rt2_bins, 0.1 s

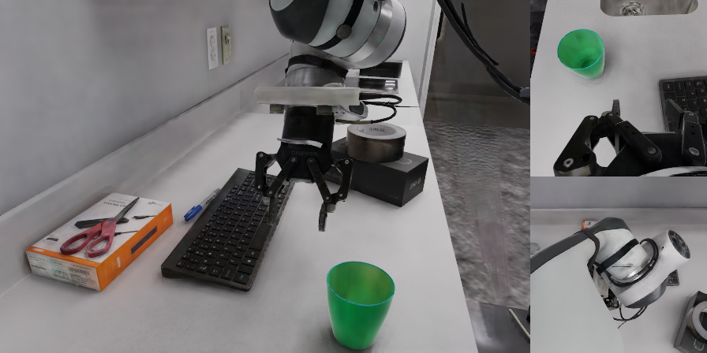R 484 -140 83, -2 55 -83, 100 -1 -3, 64. Camera 400 334 380, 24 -87 -42, -96 -27 0

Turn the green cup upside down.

0 117 133 129 138 128 129 29
